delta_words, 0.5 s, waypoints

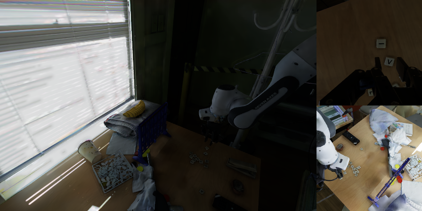R 308 624 622, 0 100 3, 65 3 -76, 31. Camera 697, 2 53 84, 100 -4 0

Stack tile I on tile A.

R right 8 down 9 away 13 tipnear 2 ccw 1 tipright 1 open 1
